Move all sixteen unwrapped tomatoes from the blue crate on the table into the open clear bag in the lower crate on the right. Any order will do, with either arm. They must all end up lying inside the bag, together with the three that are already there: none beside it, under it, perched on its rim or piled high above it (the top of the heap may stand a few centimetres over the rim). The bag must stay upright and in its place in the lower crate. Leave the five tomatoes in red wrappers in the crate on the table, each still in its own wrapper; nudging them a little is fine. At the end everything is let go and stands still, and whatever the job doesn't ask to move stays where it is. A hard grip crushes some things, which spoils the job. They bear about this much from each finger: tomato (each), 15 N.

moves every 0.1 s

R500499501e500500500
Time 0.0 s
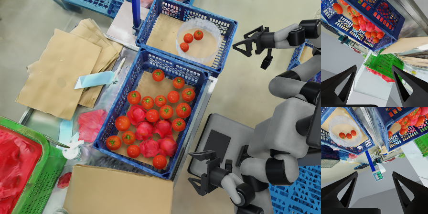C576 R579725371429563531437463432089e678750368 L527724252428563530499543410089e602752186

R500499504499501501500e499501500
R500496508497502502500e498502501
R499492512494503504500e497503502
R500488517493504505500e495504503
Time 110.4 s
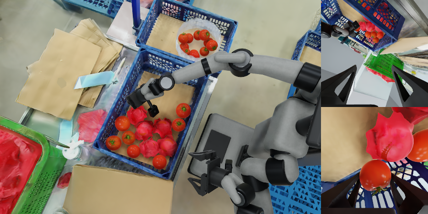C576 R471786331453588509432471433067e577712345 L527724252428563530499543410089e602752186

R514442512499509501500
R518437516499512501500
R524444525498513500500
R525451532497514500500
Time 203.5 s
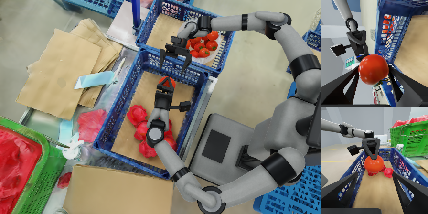C576 R513746348469508405405509531089e615718383 L509749337518536591493593464068e544713226

R500502499 L498497499
R500503499 L498499499
R500502499 L499500500
hold
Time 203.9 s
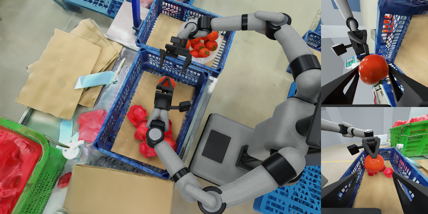C576 R513747348469508405406509532089e615718383 L509749337517536592492593464068e544713225

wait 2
R498501492500500500495
R496502484500500500495
R492502472500500500495
R489502464500500500495
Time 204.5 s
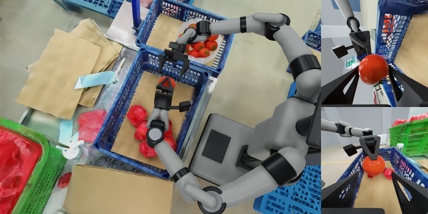C576 R511748341467508406406510533083e614719383 L509749337517536592492593464068e544713225

R491501466500499500495
R493499474500498501495
R496498489501499501495
R498498497501500501495
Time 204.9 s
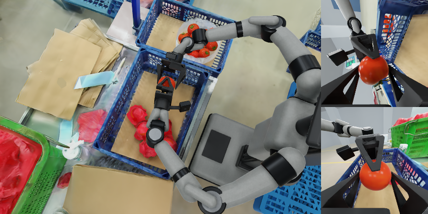C576 R508749333469508405406510532075e611720382 L509749337517536592492593464068e544713225

R499498500501500501495
R500498500500500500495
R500498500500500500495
R500498500500500501495
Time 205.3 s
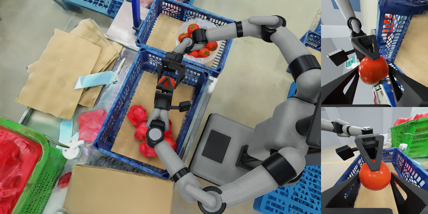C576 R508749333469508405406510532071e611720382 L509749337517536592492593464068e544713225

R500498499500500501495
R500498499500500500508
hold
hold
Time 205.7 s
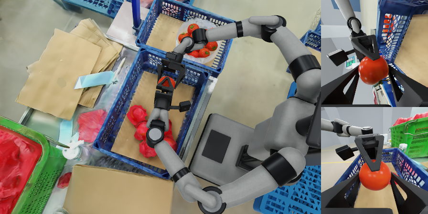C576 R508749333468508406406510532071e611719382 L509749337517536592492593464068e544713225

hold
hold
L501500500500500500515
L500500500500500500515
L500500500500500500510
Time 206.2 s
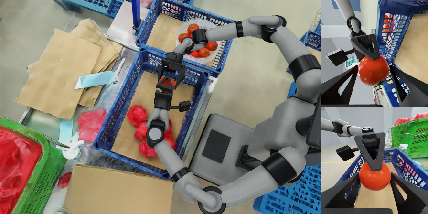C576 R509749333469508405406510532071e611719382 L509749337517536592492593464081e544713225

hold
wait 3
R503498510 L499494492
R506496520 L498488485500499501500
R513492538503500499500 L493476471500498502500
